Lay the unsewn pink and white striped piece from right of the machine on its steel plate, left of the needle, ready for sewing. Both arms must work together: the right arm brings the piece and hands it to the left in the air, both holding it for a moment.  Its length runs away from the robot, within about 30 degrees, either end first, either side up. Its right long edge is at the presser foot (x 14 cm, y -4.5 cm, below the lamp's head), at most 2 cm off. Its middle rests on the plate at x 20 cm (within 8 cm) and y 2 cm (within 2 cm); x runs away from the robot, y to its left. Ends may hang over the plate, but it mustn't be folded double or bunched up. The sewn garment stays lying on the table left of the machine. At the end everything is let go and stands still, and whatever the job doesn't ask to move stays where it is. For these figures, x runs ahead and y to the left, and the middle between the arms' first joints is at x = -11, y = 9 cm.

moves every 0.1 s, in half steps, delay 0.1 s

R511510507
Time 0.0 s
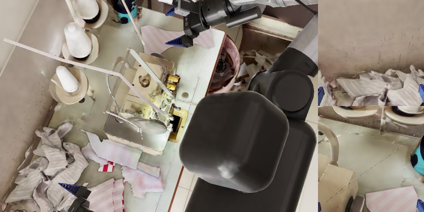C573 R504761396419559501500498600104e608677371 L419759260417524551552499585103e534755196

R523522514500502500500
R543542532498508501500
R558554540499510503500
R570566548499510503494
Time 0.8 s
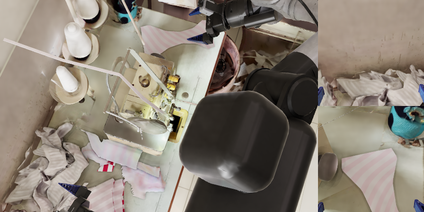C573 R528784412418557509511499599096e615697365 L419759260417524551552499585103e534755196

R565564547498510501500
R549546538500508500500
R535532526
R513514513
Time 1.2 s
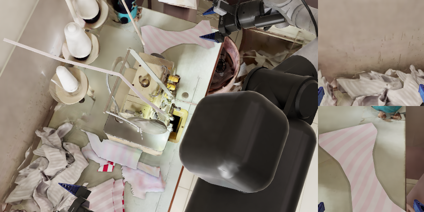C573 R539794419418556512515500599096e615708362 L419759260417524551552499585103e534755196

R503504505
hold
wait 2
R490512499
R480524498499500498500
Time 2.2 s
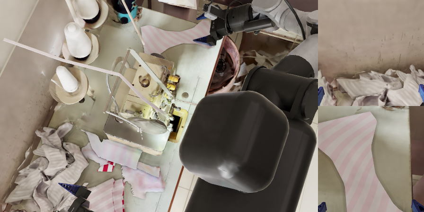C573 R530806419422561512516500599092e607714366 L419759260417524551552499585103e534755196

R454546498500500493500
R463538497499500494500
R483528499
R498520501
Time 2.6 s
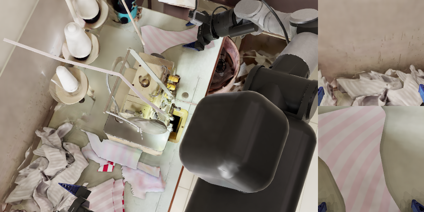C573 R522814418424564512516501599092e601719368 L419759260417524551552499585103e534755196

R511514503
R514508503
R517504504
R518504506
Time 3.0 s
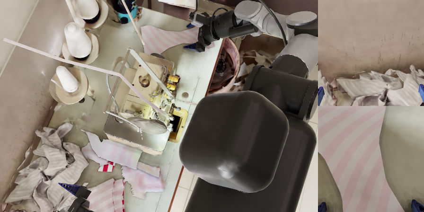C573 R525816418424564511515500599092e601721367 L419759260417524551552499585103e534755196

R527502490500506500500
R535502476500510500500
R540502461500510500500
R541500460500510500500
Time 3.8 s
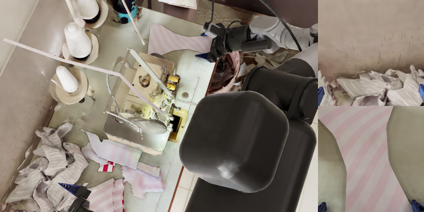C573 R540816406427564522529500596092e616717355 L419759260417524551552499585103e534755196

R544502461498512501500
R542500462500510500500
R539500464499510498500
R537500468499510498500
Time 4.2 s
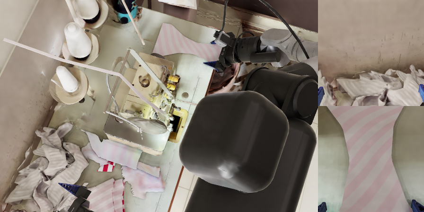C573 R548816399428564527535500594092e622716347 L419759260417524551552499585103e534755196

R522482482502504499500
R510464494503498501500
R511452495513468502489
R523450488523442500489
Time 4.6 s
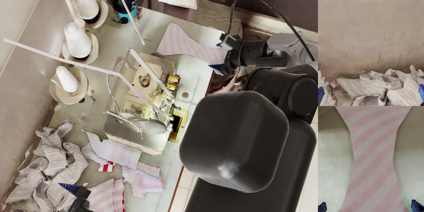C573 R550810395425562522526497596087e625712343 L419759260417524551552499585103e534755196

R540462496534438498485
R545474496539438502490
R547482499543444504486
R545486505548446505490
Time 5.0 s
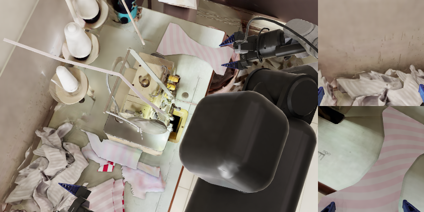C573 R559803393419558502479468593069e625713343 L419759260417524551552499585103e534755196

R538494500550446504488
R531500497550446504492
R524516485552448503491
R518530479553450502494
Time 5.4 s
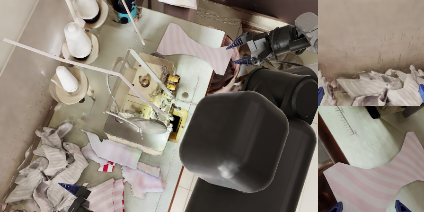C573 R566804391419558490447437557055e622719343 L419759260417524551552499585103e534755196

R509532476543460501494
R503528482536470501500
R501514490519484500500
hold
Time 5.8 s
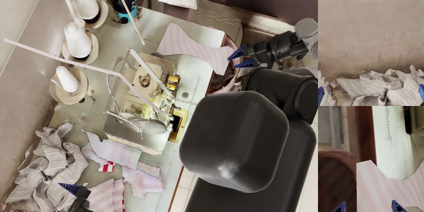C573 R567810386422561486438426525050e620723342 L419759260417524551552499585103e534755196

R498498504
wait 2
R490512506500504500500
R481526507502508499500
R475534501500506500500
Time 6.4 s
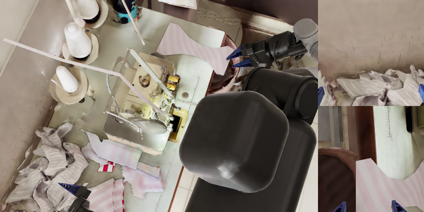C573 R565812388422561489438426526050e619725342 L419759260417524551552499585103e534755196

R470534497
R467530497
R466526491
R477510493500500500494
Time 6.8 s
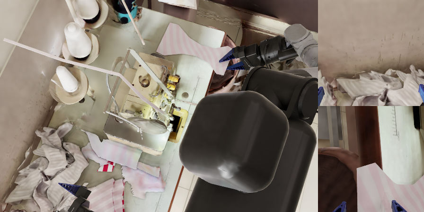C573 R559818387422561489439426527050e617728342 L419759260417524551552499585103e534755196

R489494497500500500494
R497478499500500500488
R500468500500500500488
R495464503500500500488
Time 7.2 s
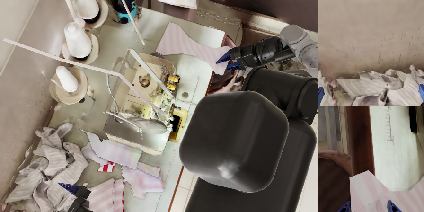C573 R557814387421561489439426527036e618727341 L419759260417524551552499585103e534755196

R493464504500500500488
R493474504500500500488
R497488502500500500488
R500496500500500500488
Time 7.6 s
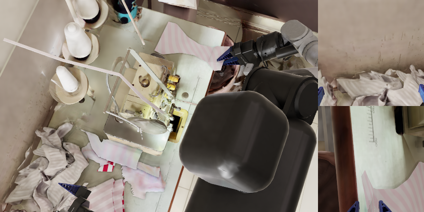C573 R555809388421561489439426527019e621724341 L419759260417524551552499585103e534755196

R502498499500500500489
R502498499500502500492
R503500501500502500494
R502500499500500500494
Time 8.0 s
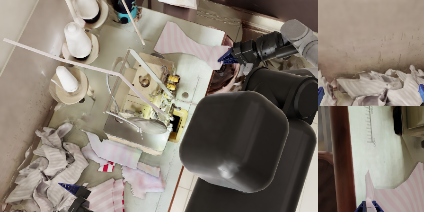C573 R555809388421561489439426527009e621723341 L419759260417524551552499585103e534755196

R502500499500500500495
R500500500500500500495
R496476500493500488504 L516496499503508501500
R492452503488498477500 L535492499506514501500
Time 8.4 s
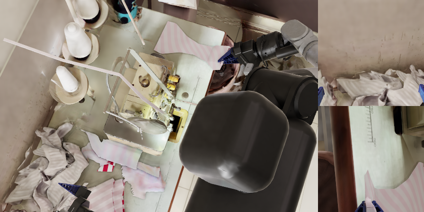C573 R555807388423563489437429531009e621717344 L420758260419523553554498584103e535752190

R483416496482492464500 L563488496509524504489
R480394491475492452500 L587482500512534504489e506410355
R475374483477490451500 L613482503513544506482e472360326
R480368475476492454500 L633476514518552506487
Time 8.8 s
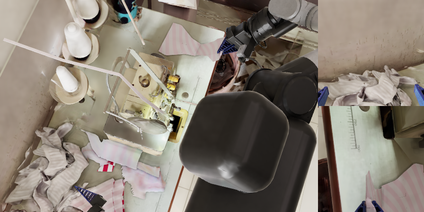C573 R552786388447581475418458538009e621691357 L438752261434513574574493567088e531735168

R483366466480492461500 L641482518517554504479
R482366464484492467500 L643482529519556505485
R480370453488494472500 L638482544519554505485
R473372449490496476500 L629480556519552507491
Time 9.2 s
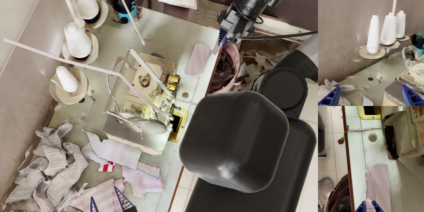C573 R548757380470587461409487540009e614669363 L467747268468498595594490532064e511710151

R467386428490498480500 L623476569519548507493
R460398417491498485500 L619476574518546506500
R456424395490496492500e484472501 L614474585519544505500
R451446382491496496500e484472501 L608478591518542506500
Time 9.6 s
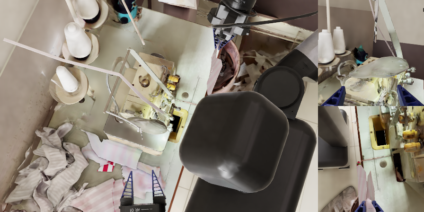C573 R539736362480586453409501541009e611664364 L493742283503483599600492496057e499717158

R451466372492496498500 L601480598515538505495
R449474372495496503500 L594480602515536505495
R453482383494496506500 L578484591512530504500
R459490396495496508500 L560490578509526504500
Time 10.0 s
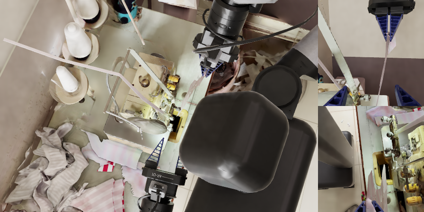C573 R529730336479583448409502541009e607662366 L513737304528474592595497470053e489732174

R471496424497496507500 L540494557507518503500
R482498448499496506500e481518523 L525496541505512504500
R490500476e489518516 L513500520
R497500492 L504502507
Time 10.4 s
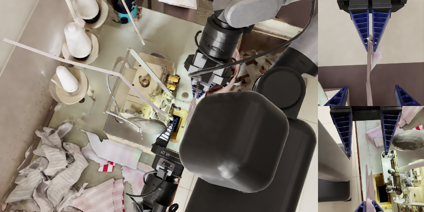C573 R524729324477581446408500539009e604663369 L519736313538471588592500461053e483737185

hold
hold
hold
hold
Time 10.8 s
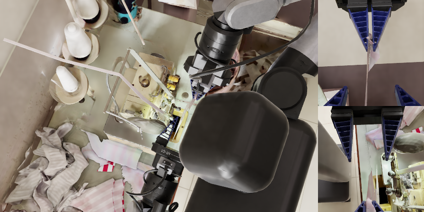C573 R524729324477581447408500539009e604663370 L519737313538471588592500461053e483738186

hold
hold
hold
hold
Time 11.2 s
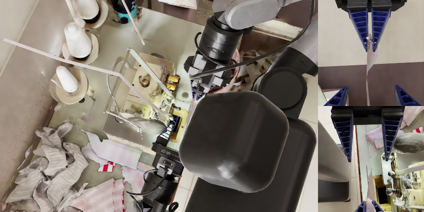C573 R524729324477581447408500539009e604664370 L519737313538471588592500461053e483738186

hold
hold
hold
hold
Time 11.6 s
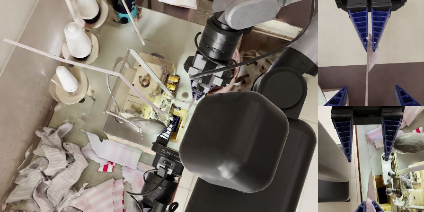C573 R524729324477581447408500539009e604664370 L519737313538471588592500461053e483738186

hold
hold
hold
hold
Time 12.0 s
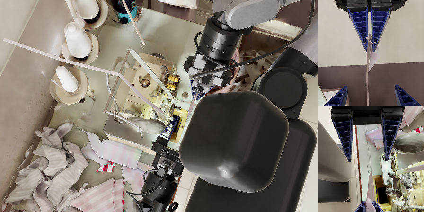C573 R524729324477581447408500539009e604664370 L519737313538471588592500461053e483738186

hold
hold
hold
hold
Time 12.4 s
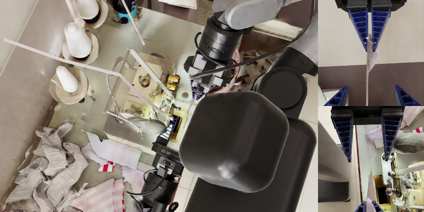C573 R524729324477581447408500539009e604664370 L519737313538471588592500461052e483738186

hold
hold
hold
hold
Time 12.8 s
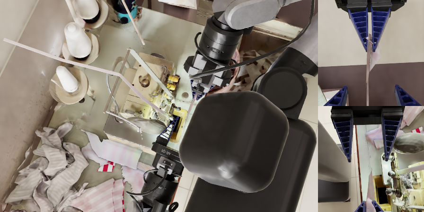C573 R524729324477581447408500539009e604664370 L519737313538471588592500461052e483738187

hold
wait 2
L508492521500500500495
L519484542500500500495
L523480552502500499490
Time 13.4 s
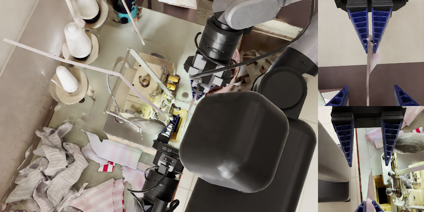C573 R524729324477581447408500539009e604664370 L521735317538471588592500461048e483740190

L524480553502500499492
L520486547500500500486
L516486542500500500489
L508494524498498501482
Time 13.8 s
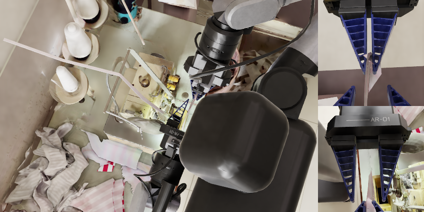C573 R524729324477581447408500539009e604664370 L525732327538470588592500461031e484744198

L501498506500498500482
L499498498500500500484
L499498498500500500488
L500500500500500500491
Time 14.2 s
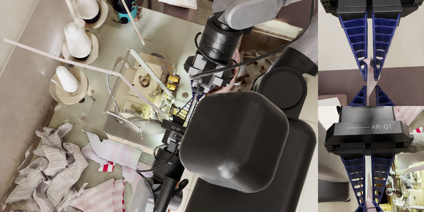C573 R524729324477581447408500539009e604664370 L526732328537471588592500461009e484745200

L500500500500500500492
L500500500500500500495
L500500500500500500495
hold
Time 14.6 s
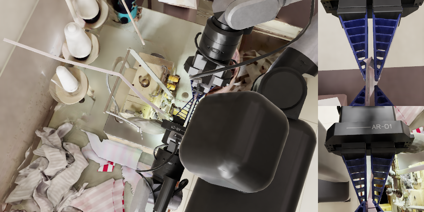C573 R524729324477581447408500539009e604664370 L526732328537471588592500461009e484745200

hold
hold
hold
hold
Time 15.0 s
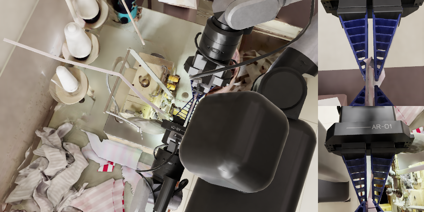C573 R524729324477581447408500539009e604664370 L526732328537471588592500461009e484745200

hold
hold
hold
hold
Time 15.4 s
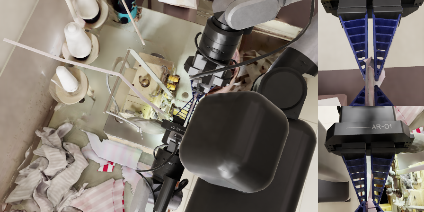C573 R524729324477581447408500539009e604664370 L526732328537471588592500461009e484745200

hold
R500500500500500500526
R500500500500500500526
R500500500500500500517
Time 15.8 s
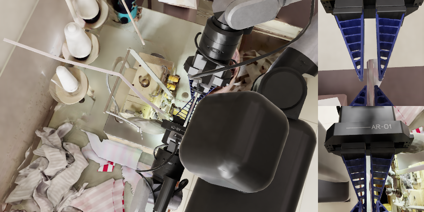C573 R524729324477581447408500539031e604664370 L526732328537471588592500461009e484745200

hold
hold
hold
hold
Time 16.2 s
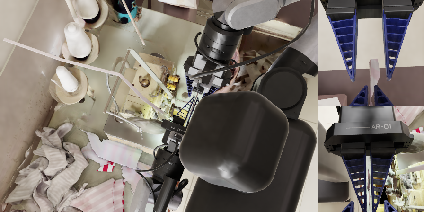C573 R524729324477581447408500539033e604664369 L526732328537471588592500461009e484745200

R503484505 L492500484500500496492
R505470511 L487500468496498490492
R511466533 L473506446493498481492
R520468551499500503500 L466508427493498474492
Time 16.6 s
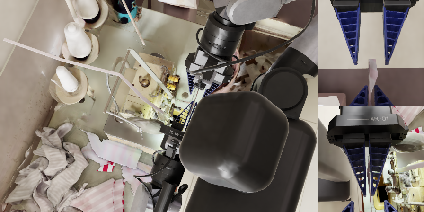C573 R526724328477582447408500539033e607665367 L523732322535470589592492461009e486742192

R523490563492500517500e555528463 L453524409490494461492
R526512569486500527500e567536452 L448534398487492449492
R523522552488502522500 L446564409483492435492
R517520534491502515500 L448582424482492426492
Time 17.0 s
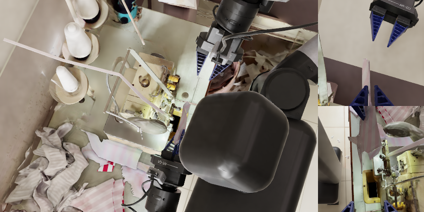C573 R531725340466574441408488538034e616669361 L512738302519467592583455467009e491736177

R508512516494502506500 L451610451480492430492
R503504505 L452622471479492435492
Re497480495 L450618498477492444492
Re497476495 L448612516476494449492
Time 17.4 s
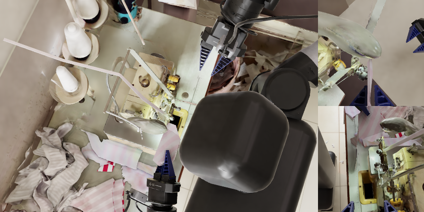C573 R531726343463571440409486539034e618670359 L502762295498477597552416481009e494736174

L439598526475496456492
L428588528473496465492
L421556532473494472492
L418538535472492477492
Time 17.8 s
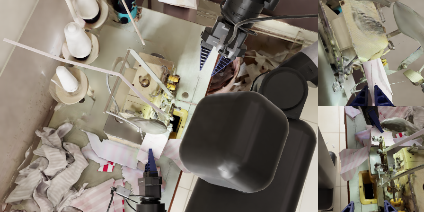C573 R532726342463571440409486539034e618668358 L487780301491499600525403501009e491738179

Re497480495 L418520535478492483492
Re496478493 L416512536483492487492
L424510533488492491492
L432510531494492494492
